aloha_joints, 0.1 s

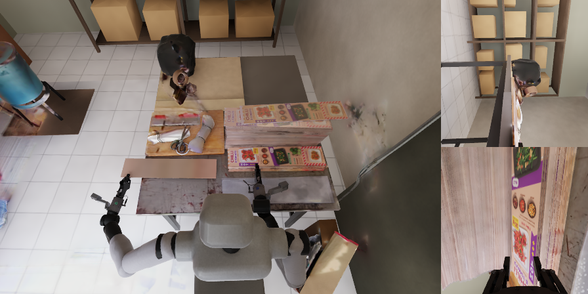R joints -22 13 -20 -136 81 -25 -48, 417 -164 96, 92 -3 -38, -38 1 -93, 33. L joints 10 46 -14 -50 -114 47 -39, 434 568 6, 98 -22 0, 0 0 100, 3. Camera -122 25 1222, 52 0 -86, -2 -100 -2
[0.182, 0.812, -0.252, -0.880, -1.997, 0.812, -0.689, 0.04, -0.375, 0.220, -0.345, -2.372, 1.416, -0.441, -0.830, 0.47]

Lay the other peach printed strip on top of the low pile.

[0.183, 0.814, -0.249, -0.880, -2.000, 0.810, -0.690, 0.00, -0.408, 0.228, -0.349, -2.375, 1.418, -0.447, -0.793, 0.48]
